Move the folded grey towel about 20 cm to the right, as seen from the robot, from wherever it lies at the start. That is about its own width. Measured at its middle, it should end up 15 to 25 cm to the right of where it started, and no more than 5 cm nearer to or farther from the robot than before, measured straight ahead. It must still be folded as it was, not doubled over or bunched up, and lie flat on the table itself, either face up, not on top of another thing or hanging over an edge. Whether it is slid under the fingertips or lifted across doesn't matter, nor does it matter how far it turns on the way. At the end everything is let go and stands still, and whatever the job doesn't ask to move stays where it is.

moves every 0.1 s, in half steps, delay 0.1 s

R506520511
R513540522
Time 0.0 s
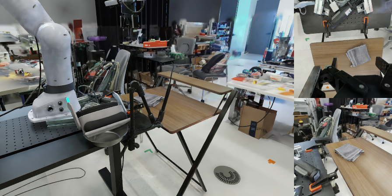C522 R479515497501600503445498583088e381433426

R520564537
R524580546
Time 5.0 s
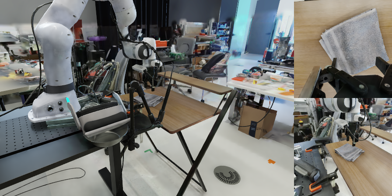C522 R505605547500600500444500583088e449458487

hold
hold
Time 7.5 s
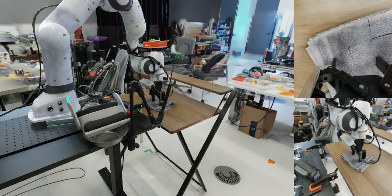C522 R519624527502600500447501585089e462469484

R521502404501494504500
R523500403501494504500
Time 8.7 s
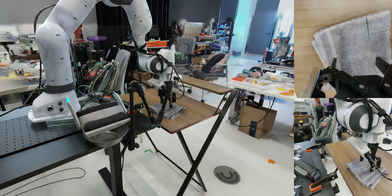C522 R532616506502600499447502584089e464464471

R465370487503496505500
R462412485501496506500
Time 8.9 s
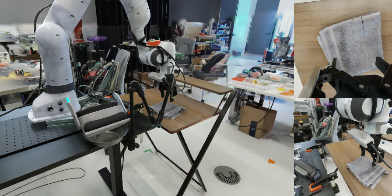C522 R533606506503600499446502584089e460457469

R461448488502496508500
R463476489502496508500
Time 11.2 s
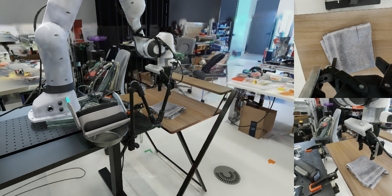C522 R527597504500600500444500583089e454450465

R505502503
R505500503
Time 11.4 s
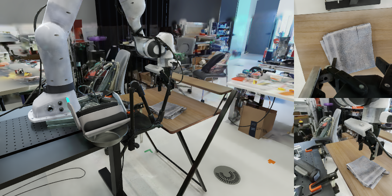C522 R527597504500600500444500583089e454450465

hold
hold
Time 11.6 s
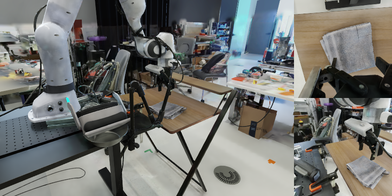C522 R528597505500600500444500583089e454450465

hold
hold
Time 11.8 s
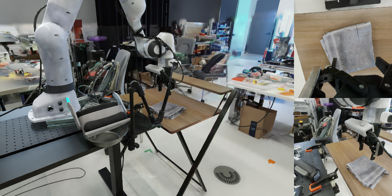C522 R528597505500600500444500583089e454450465

done
